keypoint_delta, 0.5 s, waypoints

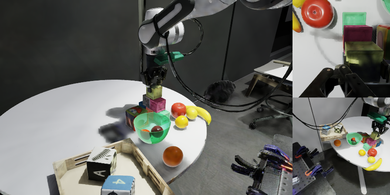R 37 416 946, 0 100 0, -79 0 -62, 51. Camera 566, 0 44 90, 100 0 0

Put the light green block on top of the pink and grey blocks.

R502502499467500478529500527
